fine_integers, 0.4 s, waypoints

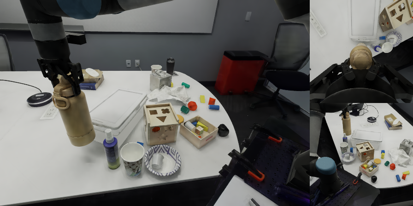R 680 390 332, -1 0 -100, -91 -41 1, 69. Camera 173 519 590, 57 -61 -56, -71 -70 4
67984,38984,33234,26369,-16992,-47,6881

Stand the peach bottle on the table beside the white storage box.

67838,39286,23736,26404,-16975,-12,2886
